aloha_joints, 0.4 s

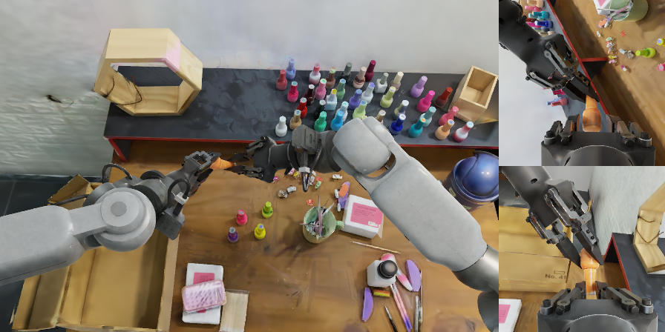R joints -12 46 -20 100 25 -32 -54, 497 42 290, 14 79 -60, 98 -4 18, 16. L joints 153 30 -108 -127 13 33 32, 494 73 308, 66 -42 -63, -46 43 -78, 44. Camera 109 -12 1076, 44 1 -90, 2 -100 0
[2.676, 0.528, -1.892, -2.223, 0.232, 0.571, 0.559, 0.49, -0.217, 0.809, -0.352, 1.741, 0.444, -0.551, -0.947, 0.18]

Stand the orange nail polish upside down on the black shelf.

[2.679, 0.528, -1.890, -2.221, 0.231, 0.580, 0.548, 0.00, -0.216, 0.808, -0.353, 1.743, 0.445, -0.552, -0.946, 0.00]
